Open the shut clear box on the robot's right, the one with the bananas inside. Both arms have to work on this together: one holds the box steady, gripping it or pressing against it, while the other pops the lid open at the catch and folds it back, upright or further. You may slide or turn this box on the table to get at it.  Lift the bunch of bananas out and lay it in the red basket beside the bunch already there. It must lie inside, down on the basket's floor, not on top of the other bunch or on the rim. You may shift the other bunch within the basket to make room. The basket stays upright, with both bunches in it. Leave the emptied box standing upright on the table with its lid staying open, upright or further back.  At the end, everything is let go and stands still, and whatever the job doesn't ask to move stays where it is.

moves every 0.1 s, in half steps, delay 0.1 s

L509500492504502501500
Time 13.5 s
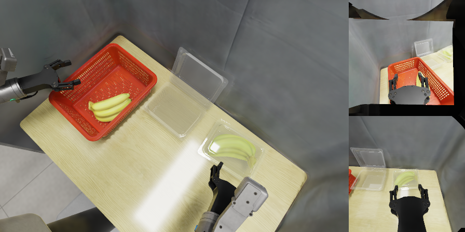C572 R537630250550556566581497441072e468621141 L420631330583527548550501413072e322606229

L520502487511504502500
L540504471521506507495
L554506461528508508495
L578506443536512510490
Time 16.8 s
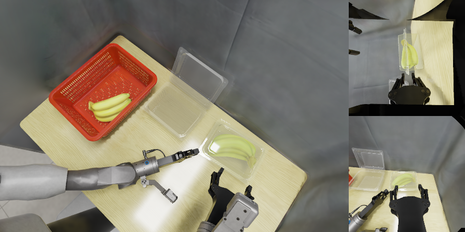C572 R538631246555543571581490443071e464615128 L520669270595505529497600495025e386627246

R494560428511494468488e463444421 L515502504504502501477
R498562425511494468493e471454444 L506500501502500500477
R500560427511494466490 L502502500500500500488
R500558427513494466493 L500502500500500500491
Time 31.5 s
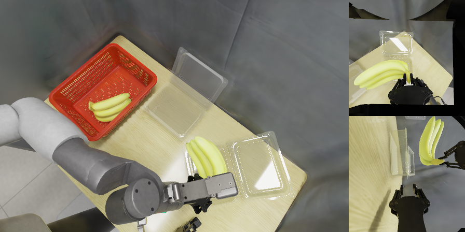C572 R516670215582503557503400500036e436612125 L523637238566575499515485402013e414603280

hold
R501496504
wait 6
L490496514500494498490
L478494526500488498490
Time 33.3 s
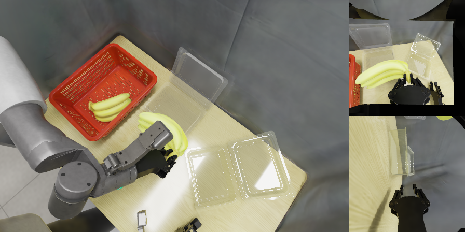C572 R516670214582502557503400500036e437611124 L495630266564570532560480423013e403577305

L409470636511450492490e479344518
L423476626509454490490
L429490621505454493490
L433498624503454493490e457460509
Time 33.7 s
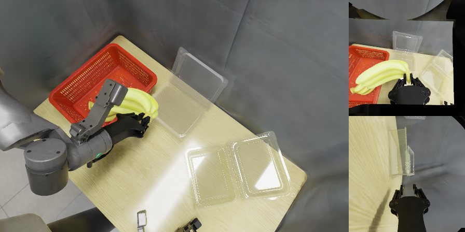C572 R516670214582502557503400500036e437611124 L477625292552564556583478448013e399548310

L439498625503456491490
L440500627503456491490
L438502628503454491490
L438502628503452493490
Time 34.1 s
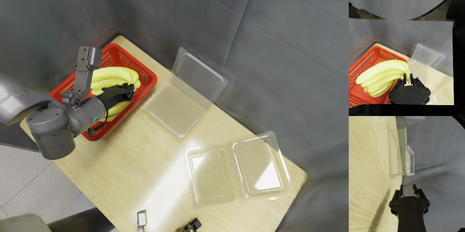C572 R516670214582502557503400500036e437611124 L464625317535561571593473476013e389544313

L444502615501458494490
L450500603501462494490
L464502575501474496490
L477502548501482496490
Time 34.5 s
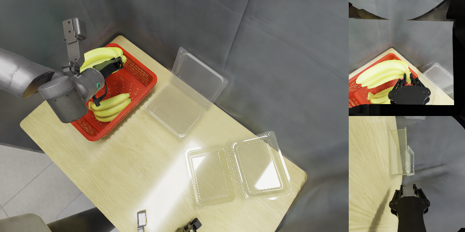C572 R516670214582502557503400500036e437611124 L453625338517559579595469503013e381545314

L489502522500492498490
L495502509
hold
hold
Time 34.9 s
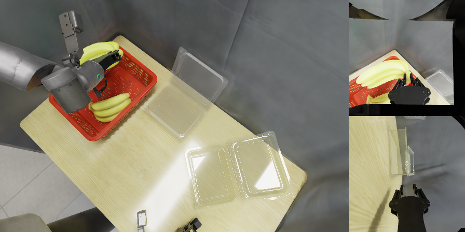C572 R516670214582502557503400500036e437611124 L451625343513559580594468508013e379546315

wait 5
L500516500496500501490
L500530498490500502490
L498562498480498503490
L500586500474498504490
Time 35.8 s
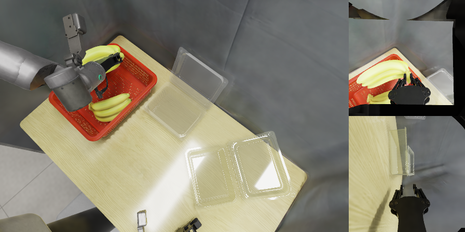C572 R516670214582502557503400500036e437611124 L451630343513563577595470509012e378550315

L498602500470498505490e476582502
L498606498468500505490e473590498
L494602499472498505490
L494590499478498504490
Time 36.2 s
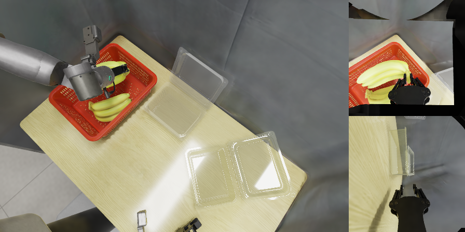C572 R516670214582502557503400500036e437611124 L452650342510578562596475515012e375563315

L498566500488498502490e494556491
L498548498e490558489
L497534494
L499522494
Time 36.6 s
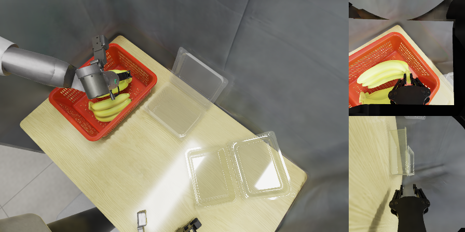C572 R516670214582502557503400500036e437611124 L451662343509582556596478518012e374573314

L502508498498500500529
L502504498498502500529e493514497
L502502498500502500522e493512497
L498502498500498500505
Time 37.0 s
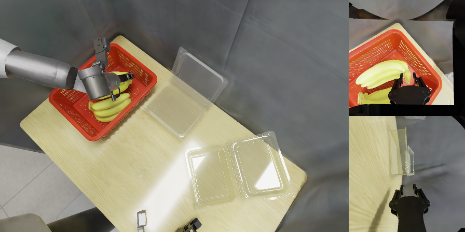C572 R516670214582502557503400500036e437611124 L451664342509583555596478517037e374576313

hold
hold
hold
L499490494
L498478490
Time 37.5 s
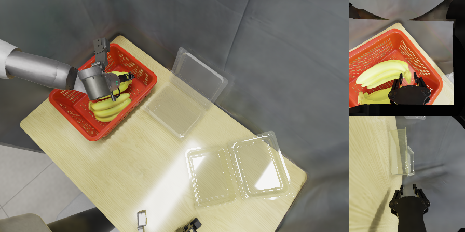C572 R516670214582502557503400500036e437611124 L451664342509583555596478518039e373576313

L501452484504502499505
L505430479508500499505e488488504
L516412473515500495508e503482504
L525404468521500494506
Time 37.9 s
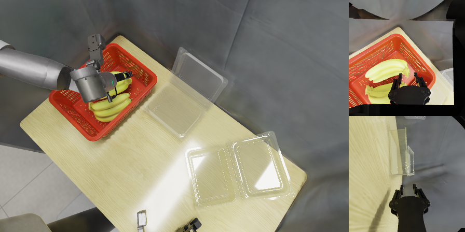C572 R516670214582502557503400500036e437611124 L451653339508580559596477517045e373572314

L524422474519504495505
L520438489518504497500
L505470495510500500500e527454502
L506486499
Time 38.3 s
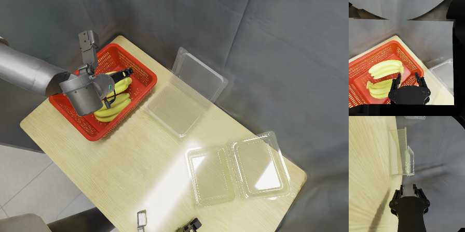C572 R516670214582502557503400500036e437611124 L455640334511573568595473514050e380561315

hold
hold
hold
hold
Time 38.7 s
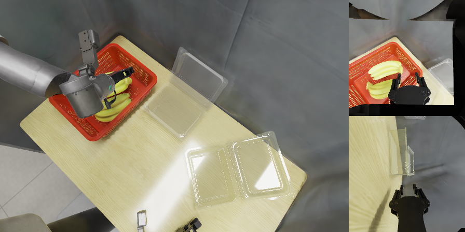C572 R516670214582502557503400500036e437611124 L455639334511572569595473513050e381559315

hold
hold
hold
hold
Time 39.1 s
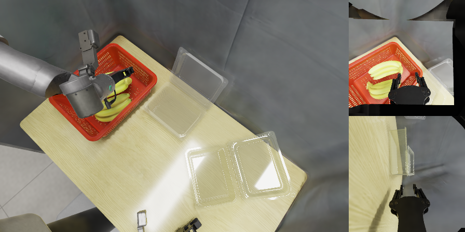C572 R516670214582502557503400500036e437611124 L455639334511572569595473513050e381559315

hold
hold
hold
hold
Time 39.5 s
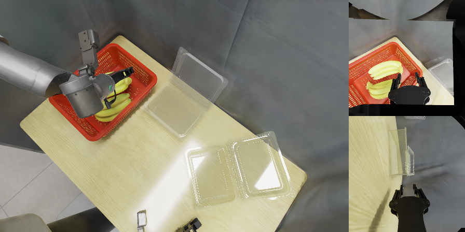C572 R516670214582502557503400500036e437611124 L455639334511572569595473513050e381559315

hold
hold
hold
hold
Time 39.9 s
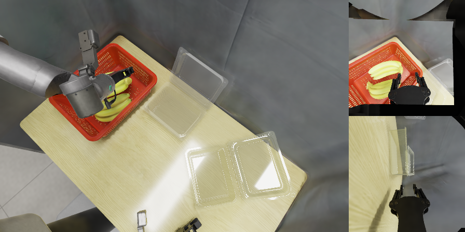C572 R516670214582502557503400500036e437611124 L455639334511572569595473513050e381559315

done
